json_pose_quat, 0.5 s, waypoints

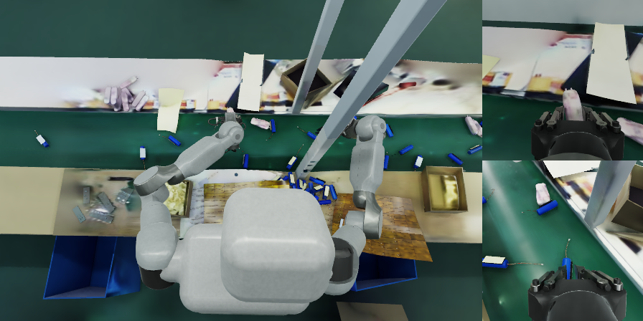R 575 -328 51, 29 44 -85, 86 -50 4, 17. L 649 76 48, 67 7 -74, 11 -99 1, 35. Camera 16 6 1336, 30 1 -95, 2 -100 -1
{"right": {"position": [0.575, -0.328, 0.051], "rotation": [0.123, -0.831, -0.483, -0.249], "gripper": 0.017}, "left": {"position": [0.649, 0.076, 0.048], "rotation": [0.015, -0.931, -0.054, -0.360], "gripper": 0.035}}

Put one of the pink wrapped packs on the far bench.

{"right": {"position": [0.554, -0.355, 0.052], "rotation": [0.108, -0.856, -0.446, -0.238], "gripper": 0.042}, "left": {"position": [0.692, 0.145, 0.069], "rotation": [0.016, -0.930, -0.049, -0.364], "gripper": 0.018}}
